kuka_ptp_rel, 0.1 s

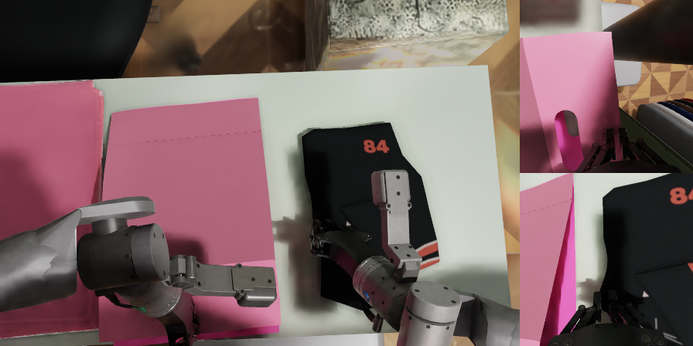R joints 31 53 -86 -130 95 -5 -54, 290 -37 52, 53 39 -75, 11 -91 -39, 9. L joints -100 58 124 -137 -72 60 -21, 148 142 106, -28 -19 -94, -95 -9 30, 7. Camera 166 52 985, 21 0 -98, 1 -100 0

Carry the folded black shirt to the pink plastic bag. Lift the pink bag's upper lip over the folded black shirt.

R: PTP_REL {A1 -0.23, A2 0.89, A3 0.21, A4 -0.43, A5 0.27, A6 -0.45, A7 1.45}
R: GRIP(0.0)
L: PTP_REL {A1 -6.07, A2 -0.87, A3 2.68, A4 0.01, A5 -2.39, A6 -1.07, A7 -1.94}
L: GRIP(0.0)
